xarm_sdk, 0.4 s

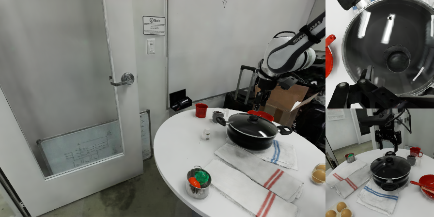R 631 -127 209, -2 -1 -100, -10 100 -1, 84. Camera 329 711 578, 72 -52 -45, -58 -81 1
arm.set_servo_cartesian([630.6, -126.7, 209.5, -179.6, -1.3, -174.5])
arm.set_gripper_position(850)

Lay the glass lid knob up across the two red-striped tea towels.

arm.set_servo_cartesian([638.1, -127.7, 210.5, -180.2, 0.0, -174.1])
